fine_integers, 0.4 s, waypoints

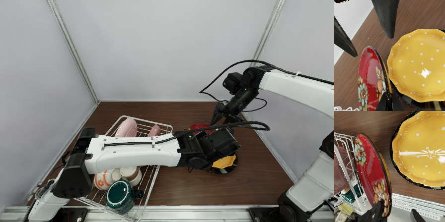R 277 -209 200, -12 47 -87, -23 -87 -44, 43. L 223 -159 166, 74 -36 -57, -66 -55 -51, 5. Camera -87 6 582, 77 0 -63, 0 -100 0
27674,-20901,20014,-26419,2737,2344,4319,22309,-15875,16624,-22887,14350,-14096,550

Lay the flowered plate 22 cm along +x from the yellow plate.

27726,-19169,17156,-26273,2778,1769,4442,22289,-15787,16647,-22958,14378,-14000,0
